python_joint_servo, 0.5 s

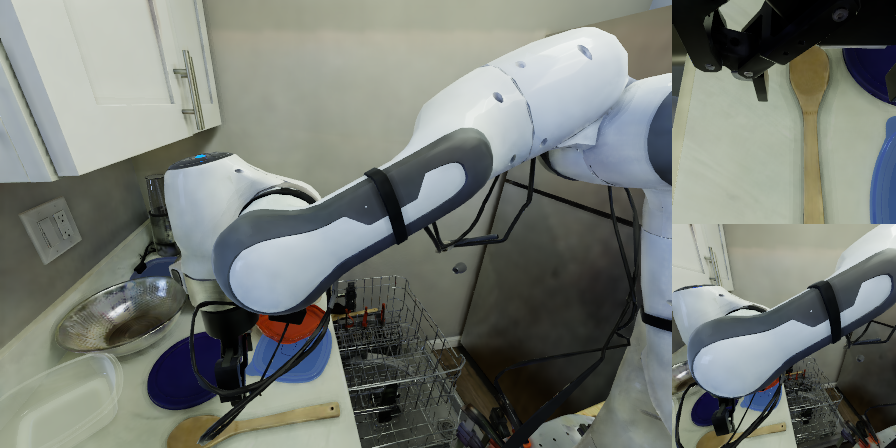R joints 35 17 37 -103 -12 117 -7, 226 580 141, 0 -1 -100, 100 -9 0, 88. Camera -97 523 544, 87 -25 -41, -27 -96 1
arm.servo_j([0.616, 0.300, 0.646, -1.802, -0.209, 2.047, -0.129])
arm.gripper.move(0.088)

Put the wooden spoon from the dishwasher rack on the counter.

finish()
